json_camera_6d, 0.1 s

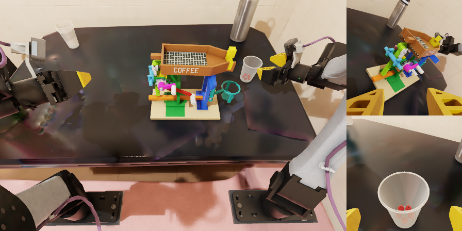R 337 -183 669, -68 -42 60, 71 -57 41, 86. L -214 -91 441, 76 -42 50, 60 16 -78, 37. Camera 547, 0 -57 -82
{"right": {"position": [0.337, -0.183, 0.669], "rotation": [-0.166, -0.707, -0.687, 0.714, -0.567, 0.411], "gripper": 0.086}, "left": {"position": [-0.214, -0.091, 0.441], "rotation": [-0.246, -0.895, -0.372, 0.601, 0.161, -0.783], "gripper": 0.037}}

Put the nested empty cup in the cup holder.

{"right": {"position": [0.326, -0.192, 0.684], "rotation": [-0.178, -0.713, -0.678, 0.728, -0.559, 0.397], "gripper": 0.086}, "left": {"position": [-0.214, -0.091, 0.441], "rotation": [-0.245, -0.895, -0.373, 0.601, 0.162, -0.783], "gripper": 0.036}}
